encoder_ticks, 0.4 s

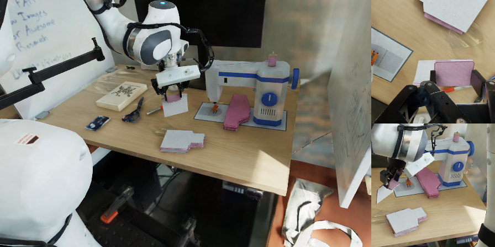R joints 22 23 -4 -125 26 160 -55, 582 191 165, 17 19 -97, -74 67 0, 53. Camera -14 -303 610, 64 48 -60, 53 -84 -11
2300,2309,2001,624,2348,3874,1427,53

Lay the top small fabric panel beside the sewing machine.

2382,2432,1934,763,2352,3909,1680,35
